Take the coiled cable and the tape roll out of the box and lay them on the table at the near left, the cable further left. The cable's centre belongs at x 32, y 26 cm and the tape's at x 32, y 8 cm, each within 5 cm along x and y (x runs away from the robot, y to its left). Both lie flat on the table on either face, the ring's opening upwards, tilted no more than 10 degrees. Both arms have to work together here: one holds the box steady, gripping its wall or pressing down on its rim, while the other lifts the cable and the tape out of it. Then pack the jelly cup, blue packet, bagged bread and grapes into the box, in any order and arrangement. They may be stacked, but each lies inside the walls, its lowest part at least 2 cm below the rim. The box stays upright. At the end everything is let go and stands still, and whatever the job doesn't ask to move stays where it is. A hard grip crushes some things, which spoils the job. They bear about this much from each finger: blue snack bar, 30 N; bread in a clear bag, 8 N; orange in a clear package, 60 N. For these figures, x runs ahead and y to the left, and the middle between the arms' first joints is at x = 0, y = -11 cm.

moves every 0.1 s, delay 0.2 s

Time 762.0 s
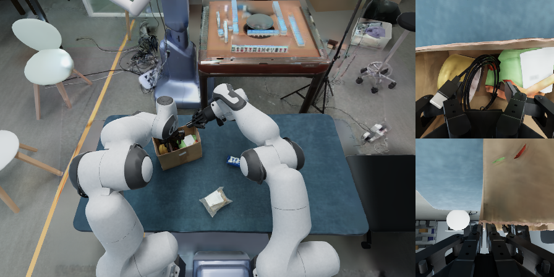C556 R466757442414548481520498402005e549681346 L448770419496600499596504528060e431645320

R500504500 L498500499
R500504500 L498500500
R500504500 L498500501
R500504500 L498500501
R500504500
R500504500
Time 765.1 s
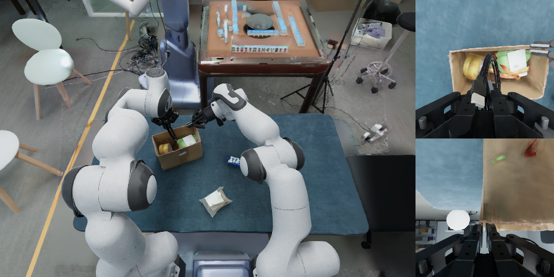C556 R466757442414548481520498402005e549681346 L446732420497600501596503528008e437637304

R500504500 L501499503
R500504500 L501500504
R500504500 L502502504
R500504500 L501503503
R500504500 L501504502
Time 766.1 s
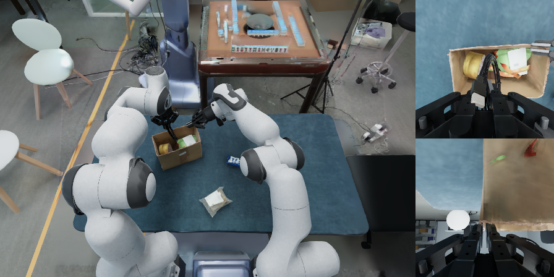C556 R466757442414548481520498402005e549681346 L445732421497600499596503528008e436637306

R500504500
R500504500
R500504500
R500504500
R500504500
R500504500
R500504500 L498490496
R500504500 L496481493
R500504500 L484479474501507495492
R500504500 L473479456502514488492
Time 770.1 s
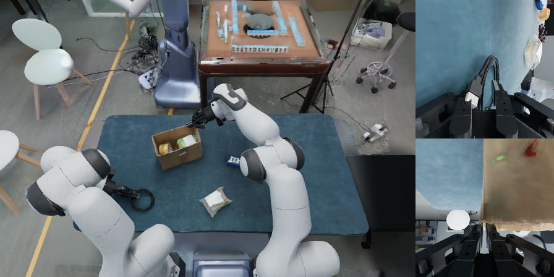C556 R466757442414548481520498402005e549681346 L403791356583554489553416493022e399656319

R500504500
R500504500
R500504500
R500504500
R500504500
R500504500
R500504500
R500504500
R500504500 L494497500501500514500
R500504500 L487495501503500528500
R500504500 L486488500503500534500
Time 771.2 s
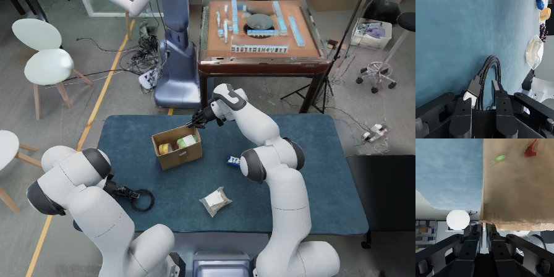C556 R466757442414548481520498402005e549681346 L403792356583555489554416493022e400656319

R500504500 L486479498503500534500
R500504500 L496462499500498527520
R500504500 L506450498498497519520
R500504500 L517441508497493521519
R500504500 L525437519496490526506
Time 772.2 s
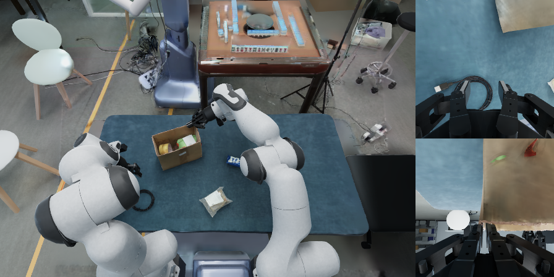C556 R466757442414548481520498402005e549681346 L409764374536593498593464503042e430634293

R500504500 L531462539499487532500
R500504500 L532476547498492530500
R500504500 L533486555498497528500
R500504500 L536499561497500525500
R500504500 L537511566495501524500
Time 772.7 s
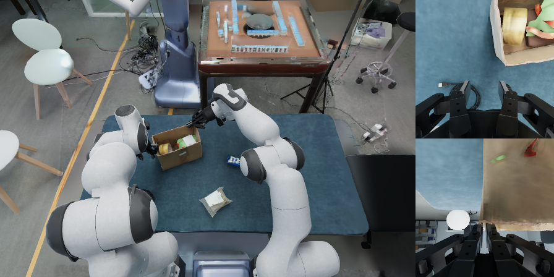C556 R466757442414548481520498402005e549681346 L425747389498600500599502516042e441632285

R500504500 L533518564494501521500
R500504500 L530521562495501518500
R500504500 L520518551496500514500
R500504500 L512513541497499512500
R500504500 L502506527499498509500
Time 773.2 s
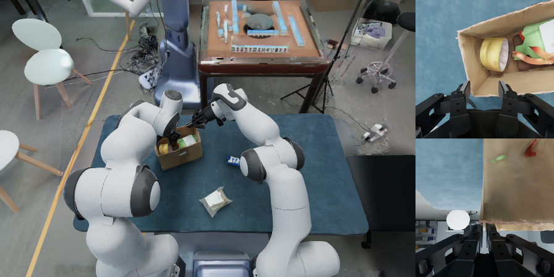C556 R466757442414548481520498402005e549681346 L441748409471596497595529511042e440636303

R500504500 L496500517500498507500
R500504500 L493497509501498505500
R500504500 L491495505502498505500
R500504500 L492496504502498505500
R500504500 L492496504502498505500
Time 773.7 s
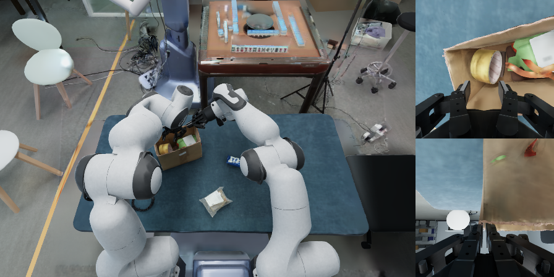C556 R466757442414548481520498402005e549681346 L445752416467594494594533510042e439641314

R500504500 L494497503501499504500
R500504500 L497498502
R500504500
R500504500
R500504500 L500502501
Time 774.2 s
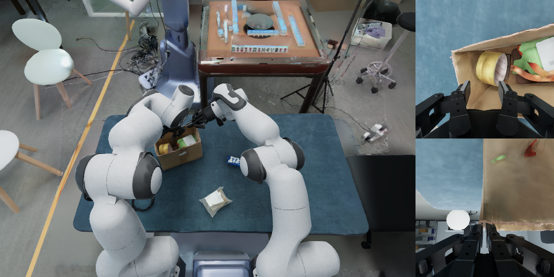C556 R466757442414548481520498402005e549681346 L443750417463593495592537511042e439641314

R500504500 L499502501
R500504500 L499502501
R500504500
R500504500
R500504500
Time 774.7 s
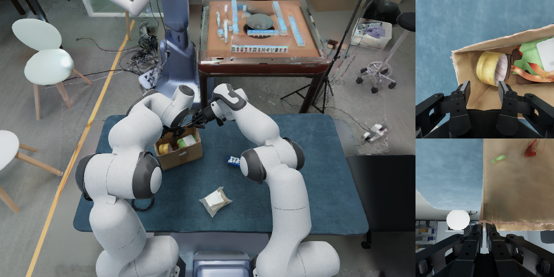C556 R466757442414548481520498402005e549681346 L443750417463593495592537512042e439641315

R500504500
R500504500
R500504500
R500504500
R500504500 L498510499500500504500
R500504500 L496521498499501509500
R500504500 L495534495498501514500
R500504500 L497544493497501516500
R500504500 L497545493497501516500
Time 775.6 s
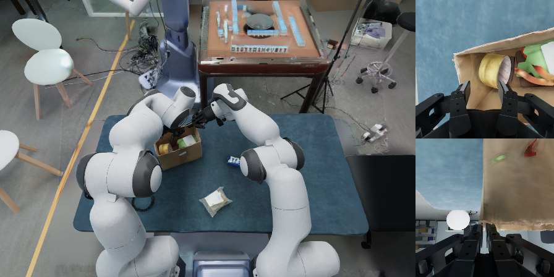C556 R466757442414548481520498402005e549681346 L441753417458591496590542511042e439643317

R500504500 L494542494497501516500
R500504500 L492531496498500511500
R500504500 L491521499499499506500
R500504500 L490513501500499503500
R500504500 L488509501
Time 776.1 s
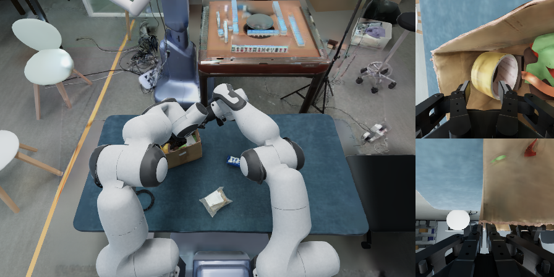C556 R466757442414548481520498402005e549681346 L440769415442581494581558507042e441649326

R500504500 L488509500
R500504500 L490511500
R500504500 L494509500
R500504500 L497508500
R500504500 L499503500
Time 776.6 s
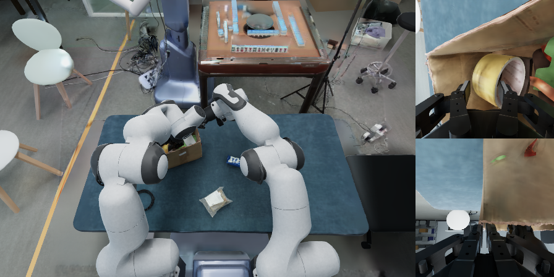C556 R466757442414548481520498402005e549681346 L435772415440580492579561507042e440651328

R500504500 L500498500
R500504500 L499495500
R500504500 L499493500
R500504500 L498491500502501499460
R500504500 L498491499502501499460
R500504500 L498491498501501499460
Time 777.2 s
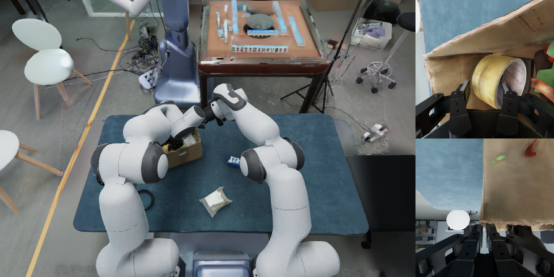C556 R466757442414548481520498402005e549681346 L435773415440580492579561508041e440651329

R500504500 L498492497501501499475
R500504500 L502496496501501498488
R500504500 L502497495501501498493
R500504500 L502497495501501498493
R500504500 L502496494500501499493
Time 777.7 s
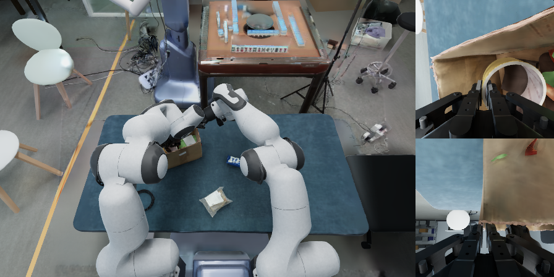C556 R466757442414548481520498402005e549681346 L434771416439579493579561508007e440651329

R500504500 L500496494
R500504500 L500495494
R500504500 L500496496
R500504500 L501497497
R500504500 L501499498
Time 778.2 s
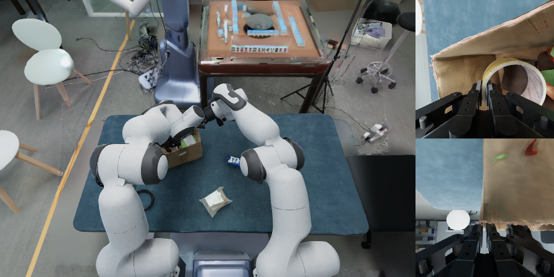C556 R466757442414548481520498402005e549681346 L434771415440579494579561508007e440650328

R500504500
R500504500 L501502500
R500504500 L501502501
R500504500 L501502501
R500504500 L500502501
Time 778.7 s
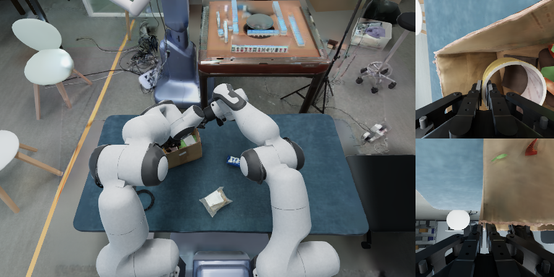C556 R466757442414548481520498402005e549681346 L434770414440580494579560508007e441649326

R500504500 L500502501
R500504500 L500502501
R500504500 L500502501
R500504500 L500502501
R500504500 L502491501
R500504500 L503479502
R500504500 L504466502501499498493
R500504500 L504453502501499496493
R500504500 L505435502502497488493
R500504500 L506422501503495481493
R500504500 L504414496505493474493
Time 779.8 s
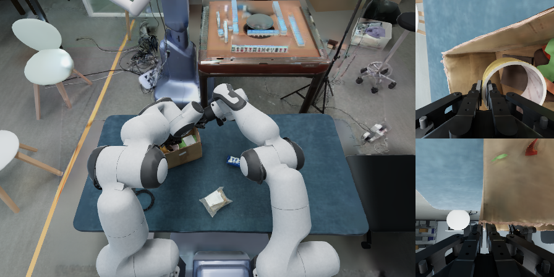C556 R466757442414548481520498402005e549681346 L436764415444583494582556508007e441646322

R500504500 L503413492506493470493
R500504500 L502436469505502474493
R500504500 L502461448503511479493
R500504499 L505490423502517484493
R500504499 L507508405501520486493
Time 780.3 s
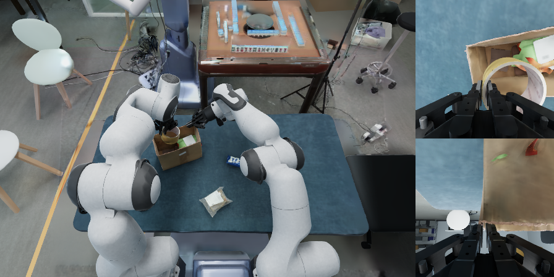C556 R466757442414548481520498402005e549681346 L440735414478597495596523513007e440637303

R500504499 L505520401502521488493
R500504499 L503526402502521488493
R500504499 L503538413503514493493
R500504499 L505550424503508497493
R500504499 L507564437502503500493
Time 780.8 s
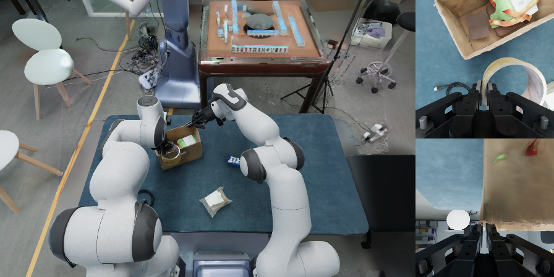C556 R466757442414548481520498402005e549681346 L442738384499600498599501488007e444632276

R500504499 L509574445
R500504499 L508571454
R500504499 L507566461
R500504499 L506551472
R500504499 L506540481
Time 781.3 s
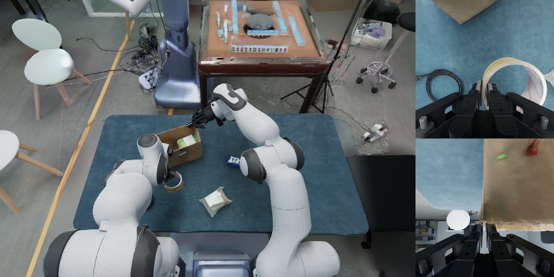C556 R466757442414548481520498402005e549681346 L443762362501600501599499484007e445632265

R500504499 L506526490
R500504499 L506515496
R500504499 L506509500
R500504499 L506506501
R500504499 L506505501
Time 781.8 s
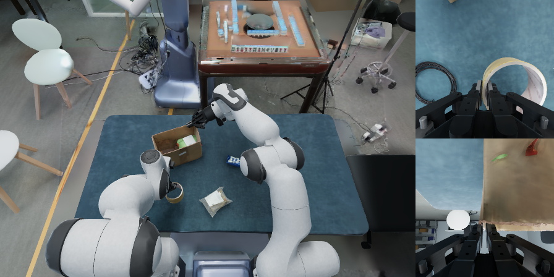C556 R466757442414548481520498402005e549681346 L444773356500600501599500484007e445632270

R500504499 L506505500
R500504499 L505505500
R500504499 L503504501
R500504499 L501503501
R500504499 L500501502
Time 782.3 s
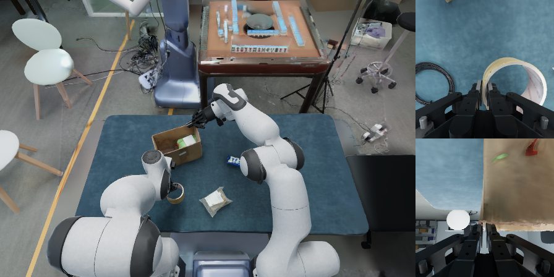C556 R466757442414548481520498402005e549681346 L445774356500600500598500482007e445632271

R500504499 L500499502
R500504499 L499498502
R500504499 L499498501
R500504499
R500504499
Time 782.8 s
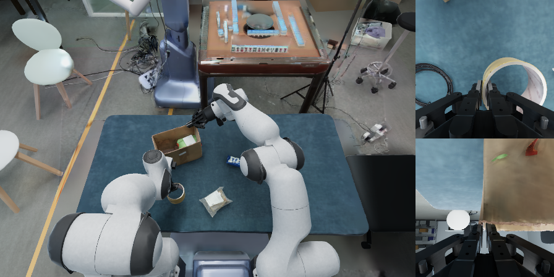C556 R466757442414548481520498402005e549681346 L445774356500600500599500483007e445632273

R500504499
R500504499
R500504499
R500504499
R500503499500500499530 L498510499
R500503499500500499530 L498521499
R500503499500500499530 L499529499
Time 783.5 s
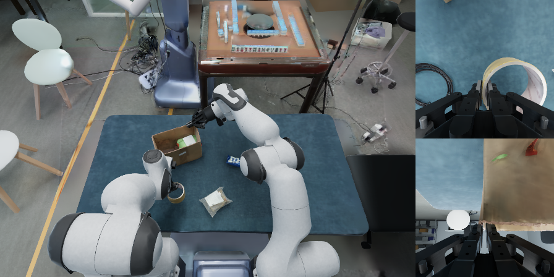C556 R466757442414548481520498402005e549682346 L445774356500600500599500483007e445632274

R501501498499500499519 L499534499
R501496498499500500508 L499532498
R501492499 L499528499
R501492499 L499522500
R501493499 L499518501
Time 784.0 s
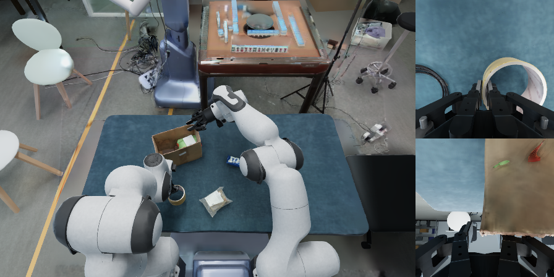C556 R465760442414548482520498402035e548683346 L445782356501600499599499485007e443632283

R501494498 L499512502
R502496497 L499507503
R502497497 L499503503501502501525
R502498496 L499501504501502501525
R502500496 L499501503502502501525
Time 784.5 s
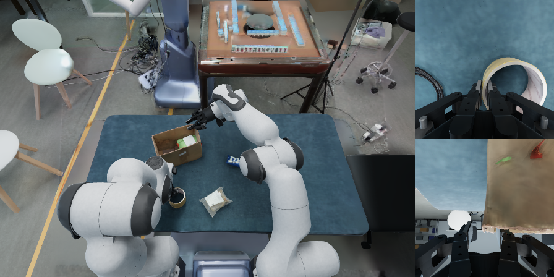C556 R465759443414548482520499402035e549682346 L445787355501600498599498485007e442633291

R502500497 L499501503501502501514
R502501497 L499502501
R502501498 L499502500
R502501498 L500502500
R502501499
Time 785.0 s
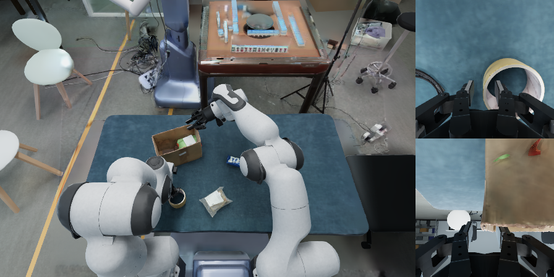C556 R465758442414548482520498402035e549682346 L445787356500600499599499484032e442633291

R502500499
hold
hold
hold
hold
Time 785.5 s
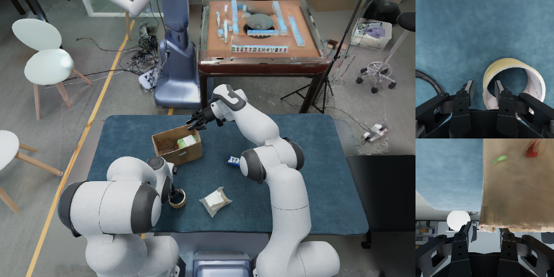C556 R466758441414548482520497402035e549681346 L445788356500600499599499483032e442633292

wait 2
R500488501 L500487500
R500476501 L500474500
R508469496501501493540 L496457497500500500540
R516468491502502486540 L492441494501501500540
R534478480503504471540 L477433485502502500540
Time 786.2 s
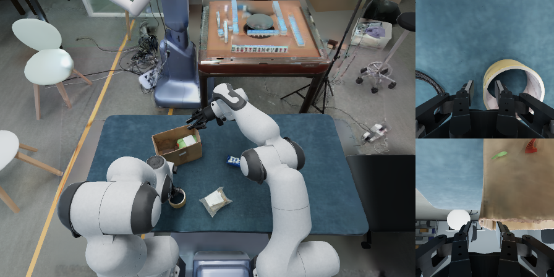C556 R466755442414548482519498402035e549679344 L445786357500600499599499484032e442633289

R547489471505506459529 L464431476502504499539
R554496464507508452517 L454435466502504498526
R556498460509508449506 L447441460503505498513
R557503459510508449500 L444447456503505499500
R557508460510508450500 L443450455503506499500
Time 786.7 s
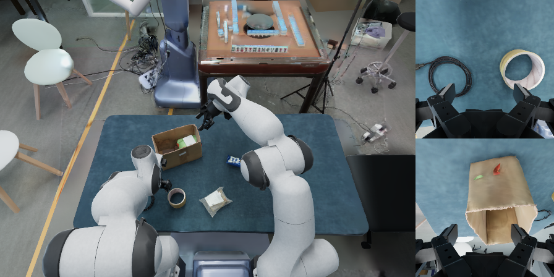C556 R481749435440579487513493401076e546662333 L432766355499600497599500483084e445633265

R556517462509509457500 L445452457502507499500
R555523465507510465500 L448452459502507499500
R555534468505512478500 L454455463502507498500
R555541470504514488500 L459457468502507498500
R556548471504515495500 L471466475502507498500
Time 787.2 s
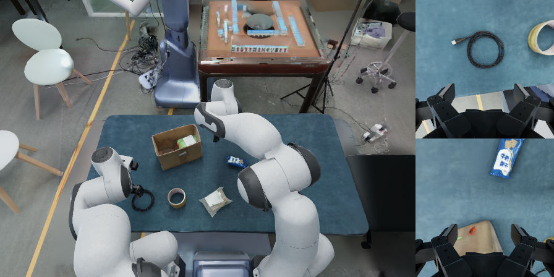C556 R504753419493600495498495400076e542647315 L407749342498600498598501481085e453639243

R556551471504515497500 L481473481501506498500
R548547473504514498500 L495484488501506498500
R540541476504512499500 L504490492501506497500
R526528485504509500500 L509494494501506497500
R516519492504507500500 L511496494500506497500
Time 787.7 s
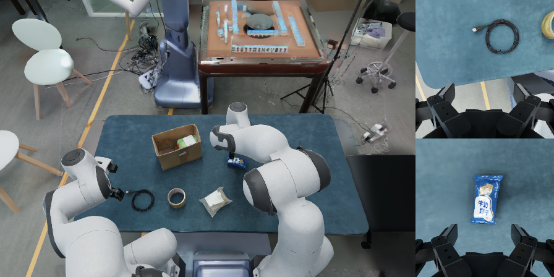C556 R526773406500600496478496403076e545644312 L394739336498600499598502479085e457642239

R504507500504505501500 L511496494501505497500
R497499506504503501500 L510496495501505497500
R492495509504502502500 L509495496501504498500
R492494511504501502500 L509496498502503498500
R492495511504501502500 L508497500502502499500
